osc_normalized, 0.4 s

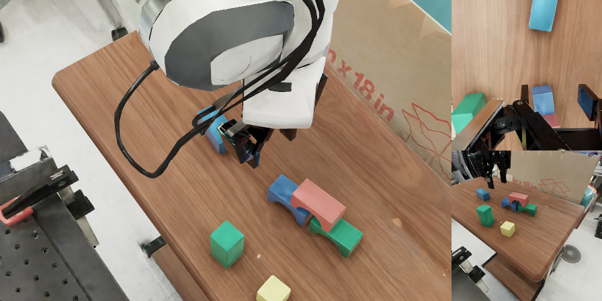R 570 6 81, 0 0 -100, 99 10 0, 57. Camera 303 -286 731, 29 42 -86, 82 -57 0

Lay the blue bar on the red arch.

[-0.049, 0.312, -0.016, 0.004, 0.002, -0.101, -0.28]
